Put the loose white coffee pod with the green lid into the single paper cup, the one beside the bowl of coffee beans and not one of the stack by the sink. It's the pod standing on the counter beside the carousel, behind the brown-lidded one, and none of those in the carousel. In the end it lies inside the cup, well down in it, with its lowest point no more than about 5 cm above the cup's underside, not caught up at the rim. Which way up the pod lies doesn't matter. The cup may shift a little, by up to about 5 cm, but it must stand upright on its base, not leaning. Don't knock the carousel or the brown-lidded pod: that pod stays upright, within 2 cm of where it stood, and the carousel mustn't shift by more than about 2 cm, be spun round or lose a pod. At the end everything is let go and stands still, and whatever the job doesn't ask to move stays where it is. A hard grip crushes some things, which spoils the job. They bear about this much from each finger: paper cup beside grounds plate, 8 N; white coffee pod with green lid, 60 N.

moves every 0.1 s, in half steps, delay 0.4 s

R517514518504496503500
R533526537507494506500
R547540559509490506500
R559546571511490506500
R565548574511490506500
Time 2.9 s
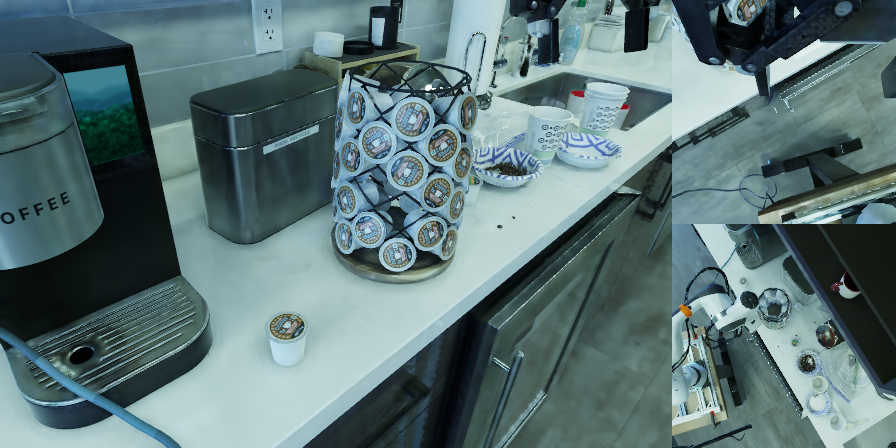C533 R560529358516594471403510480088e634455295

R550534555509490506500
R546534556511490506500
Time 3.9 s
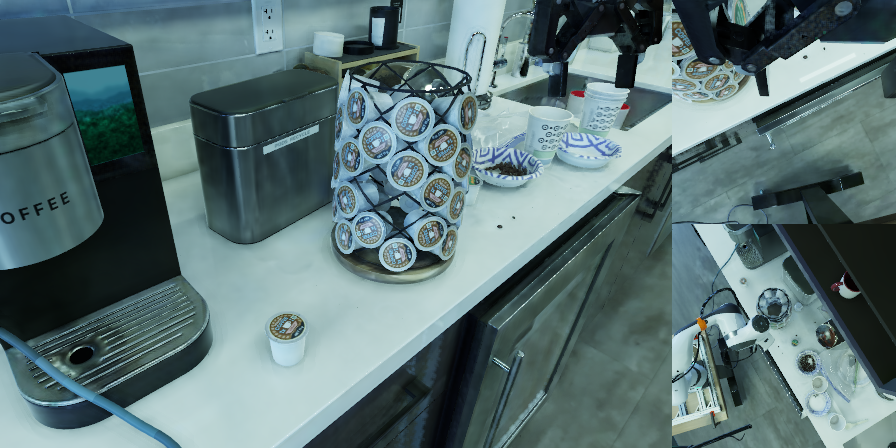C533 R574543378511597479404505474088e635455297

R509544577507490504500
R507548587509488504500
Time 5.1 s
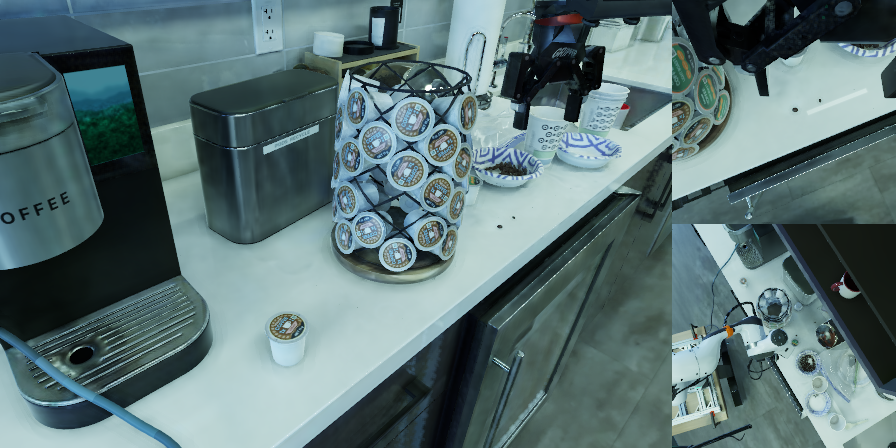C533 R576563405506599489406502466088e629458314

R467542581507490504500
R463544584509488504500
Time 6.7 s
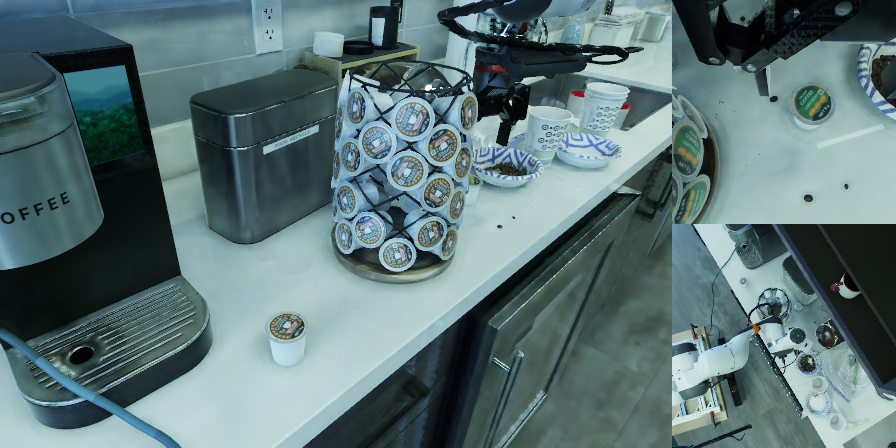C533 R563583430500600498409499458088e619469337

R491496516504494499500
R493496517504494499500
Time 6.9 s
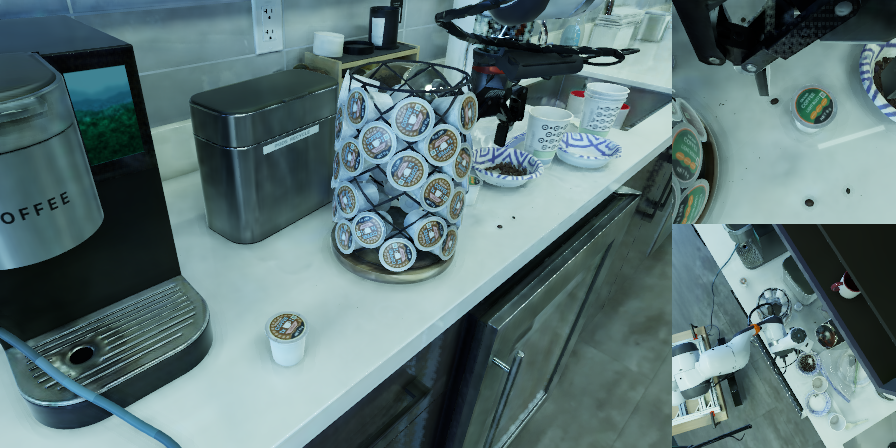C533 R562584431500600498410499457088e619469338

R493496517504496501500
R493498513
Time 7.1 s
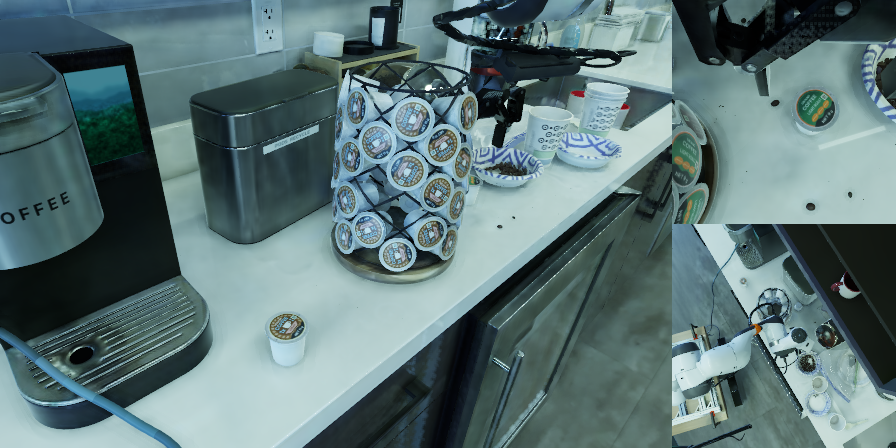C533 R562584432500600498410499457088e618470339

R496500509
R497500505
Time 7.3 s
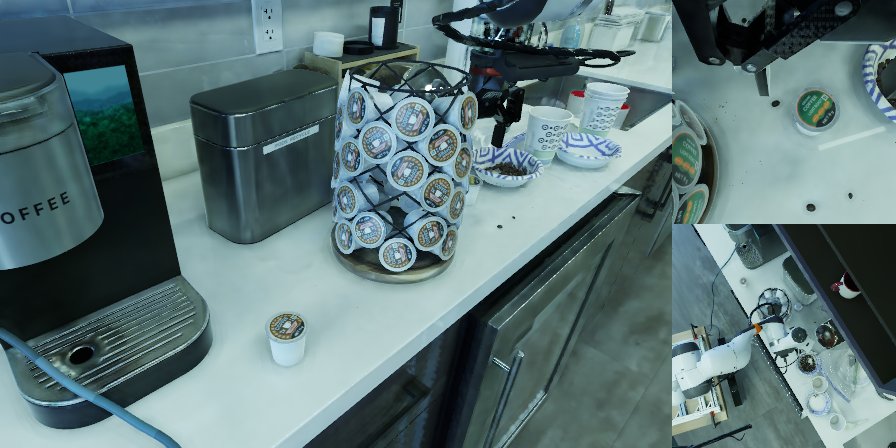C533 R561584432500600498410499457088e618470339

R500500502
hold
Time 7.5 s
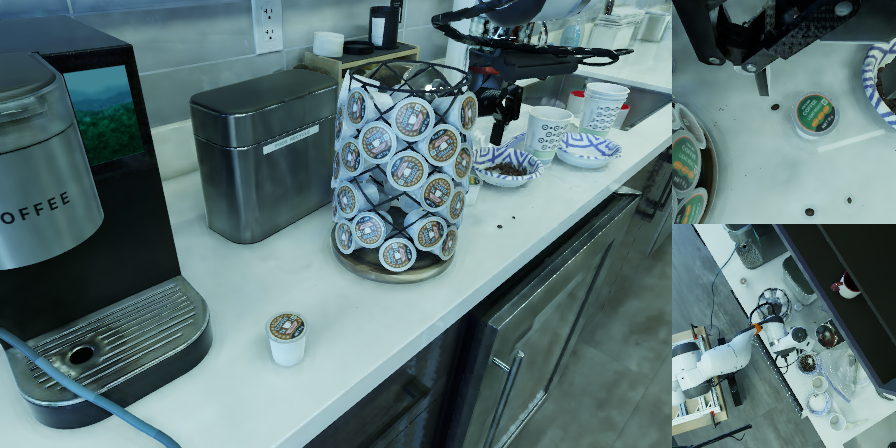C533 R561584433500600499410500456088e618470339

hold
hold
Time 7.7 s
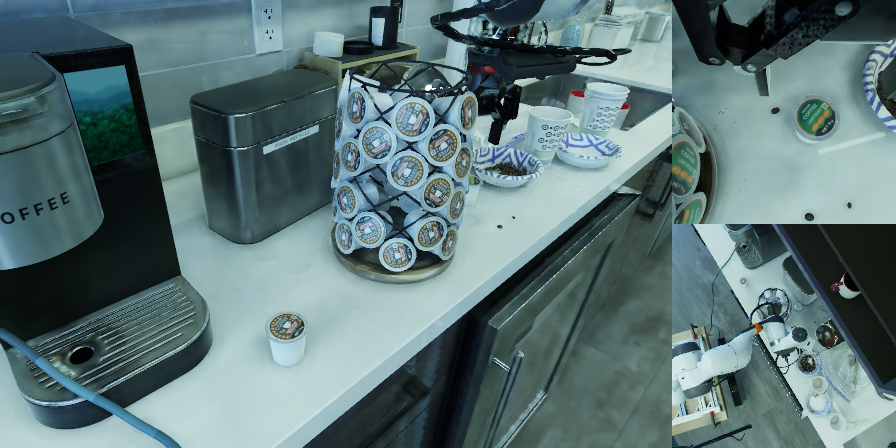C533 R561584434500600500410500456088e618470339

R505524495500500500480
R508542491500500500480
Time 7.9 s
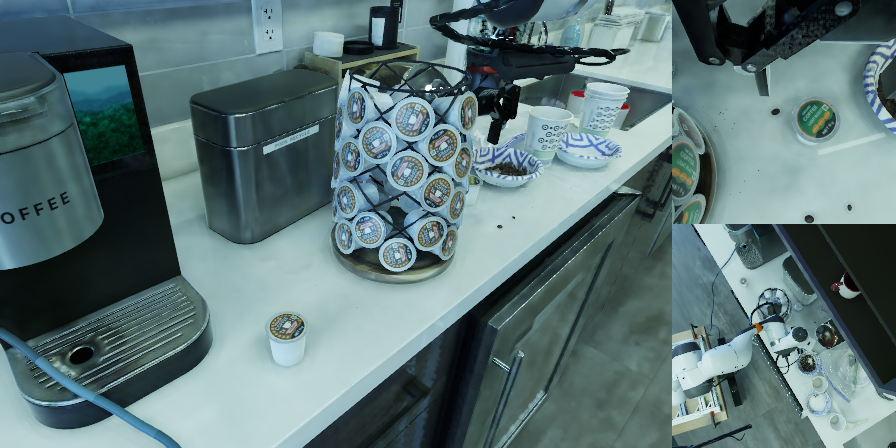C533 R560584434500600500411500455088e618471340

R508548489500500500482
R510552490500500500492
R510546490
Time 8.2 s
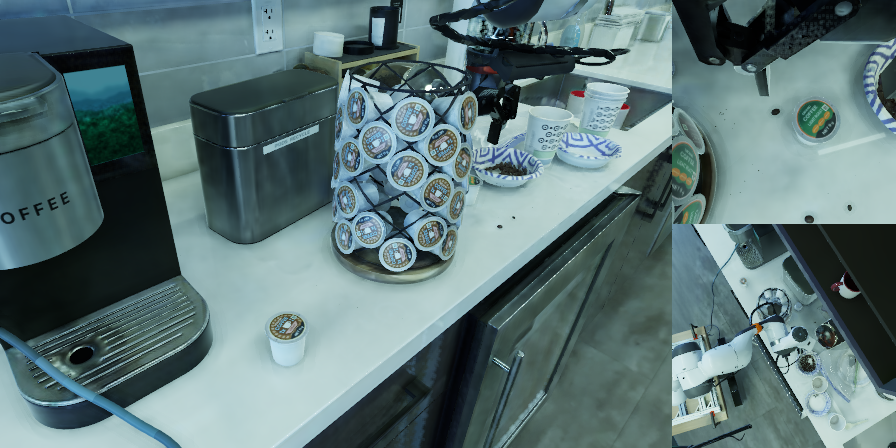C533 R560584434500600500411500455087e618471340

R510538492
R510532492
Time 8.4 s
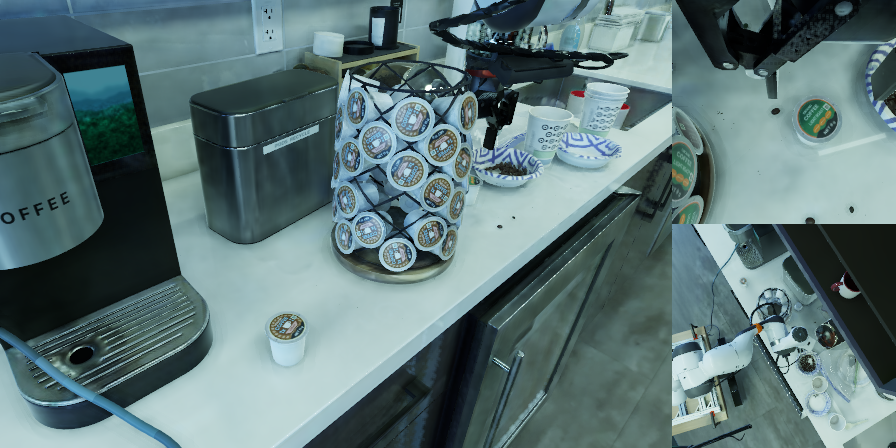C533 R560586434500600500411500455072e617471341

R509526494
R509520494
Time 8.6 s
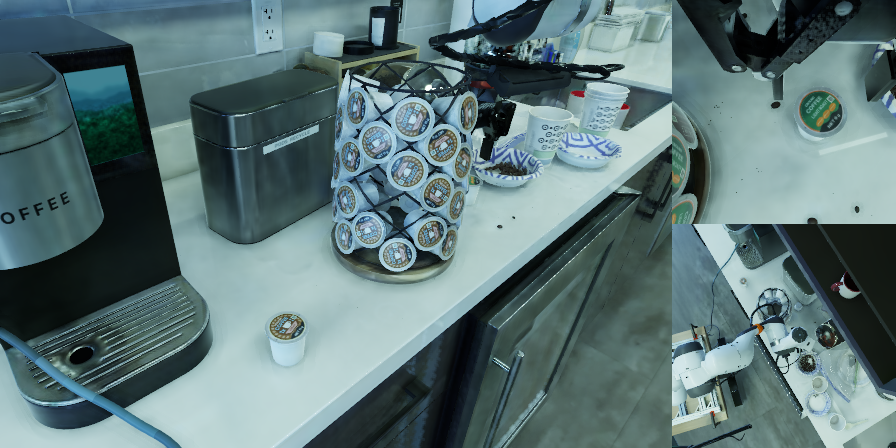C533 R560590434500600500411500455068e617472342

R509520494
R511520494
